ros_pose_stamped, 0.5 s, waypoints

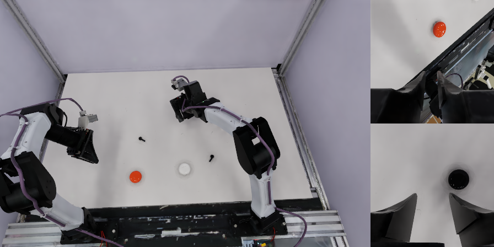R 467 -44 75, 56 41 -72, 55 -83 -5, 61. L 234 290 141, -6 -61 -79, -29 -75 60, 21. Camera -83 -31 918, 50 -2 -86, -4 -100 0
right_pose: {position: {x: 0.4665, y: -0.0436, z: 0.0751}, orientation: {x: -0.891, y: -0.259, z: -0.350, w: 0.129}}
right_gripper: {position: 0.0614}
left_pose: {position: {x: 0.2337, y: 0.2895, z: 0.1409}, orientation: {x: 0.934, y: -0.147, z: 0.018, w: 0.325}}
left_gripper: {position: 0.0214}

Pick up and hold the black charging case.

right_pose: {position: {x: 0.5197, y: -0.0759, z: 0.0610}, orientation: {x: -0.924, y: -0.023, z: -0.382, w: 0.014}}
right_gripper: {position: 0.0616}
left_pose: {position: {x: 0.2332, y: 0.2894, z: 0.1412}, orientation: {x: 0.934, y: -0.146, z: 0.020, w: 0.325}}
left_gripper: {position: 0.0206}
